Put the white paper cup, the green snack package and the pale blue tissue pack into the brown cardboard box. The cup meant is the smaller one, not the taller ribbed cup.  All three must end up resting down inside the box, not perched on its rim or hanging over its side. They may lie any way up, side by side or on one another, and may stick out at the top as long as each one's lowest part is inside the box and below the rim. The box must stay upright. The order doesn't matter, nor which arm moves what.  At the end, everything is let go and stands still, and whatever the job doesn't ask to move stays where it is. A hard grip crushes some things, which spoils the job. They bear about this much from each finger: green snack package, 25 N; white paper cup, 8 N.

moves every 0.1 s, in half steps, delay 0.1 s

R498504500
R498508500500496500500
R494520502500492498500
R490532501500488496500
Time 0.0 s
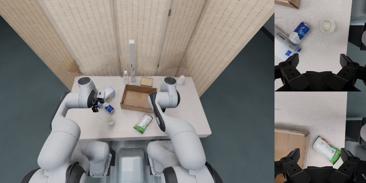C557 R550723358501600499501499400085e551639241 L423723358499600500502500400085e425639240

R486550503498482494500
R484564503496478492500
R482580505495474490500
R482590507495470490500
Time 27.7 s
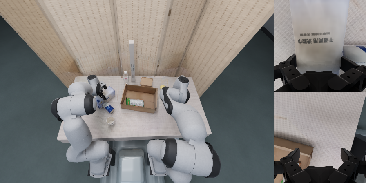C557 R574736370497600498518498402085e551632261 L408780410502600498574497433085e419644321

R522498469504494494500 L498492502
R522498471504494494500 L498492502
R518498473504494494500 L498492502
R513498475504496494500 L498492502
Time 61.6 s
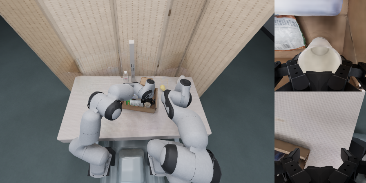C557 R577735365500600500521500402085e550634255 L528781390500599484599497484065e454658329

L505514510504498506500
L505514510504498504500
L505512512506498504500
L507510514506498504500
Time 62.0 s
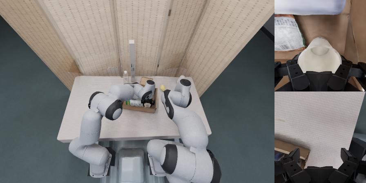C557 R577735365500600500521500402085e550634255 L528783389499599484599498484065e454659330

L505506512506498504500
L507502512504498504500
L507500512504498504500
L505500512504498504500
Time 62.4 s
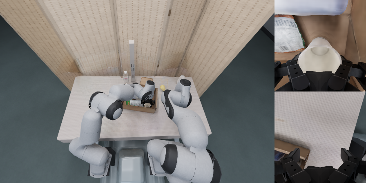C557 R577735365500600500521500402085e550634255 L528784390499599484599498484065e455659330

L505500512504498504500
L507500512
L508500508
L504500506
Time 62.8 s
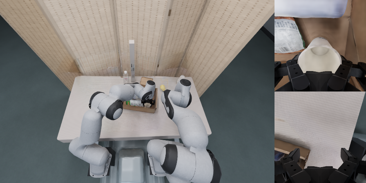C557 R577735365500600500521500402085e550634255 L529784391498599486599499485065e455660330

hold
hold
L496498498
L496498498
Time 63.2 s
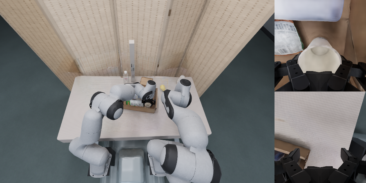C557 R577735365500600500521500402085e550634255 L529785391498599486599500485065e455661331

hold
hold
hold
L500498498500500500512
L500498498500500500512
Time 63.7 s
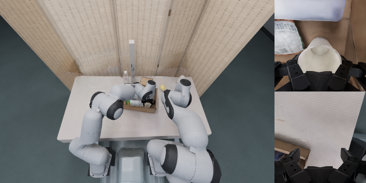C557 R577735365500600500521500402085e550634255 L529785391498599486599500485065e455661331

L500498498500500500512
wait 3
L498494500
L498492500
L498478500
L498464500
L498440498
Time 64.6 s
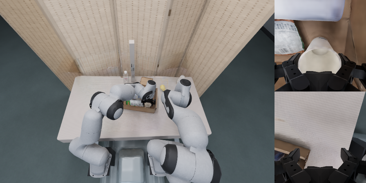C557 R577735365500600500521500402085e550634255 L529784392498599486599500485077e455660331

L498422496
L500404494
L501394490
L503392488
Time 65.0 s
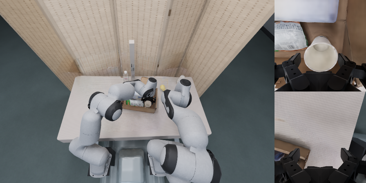C557 R577735365500600500521500402085e550634255 L529773393496599487599502485077e454656327

L501392486
L501394486496500494500
L501398488496500494500
L501406488496502494500
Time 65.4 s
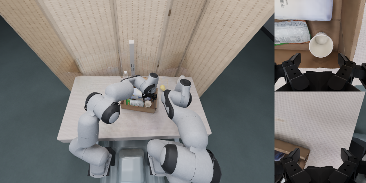C557 R577735365500600500521500402085e550634255 L529759393495599488599503486077e452651322

L501414488494502494500
L503436488494502494500
L503454488494504494500
L503474488494504494500
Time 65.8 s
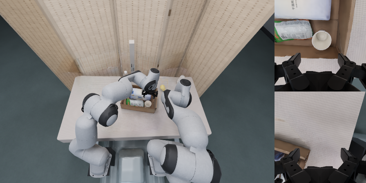C557 R577735365500600500521500402085e550634255 L529746393495599489599503487077e451648319

L503488488492504494500
L503494488492504494500
L505496488492502494500
L505496490494502494500
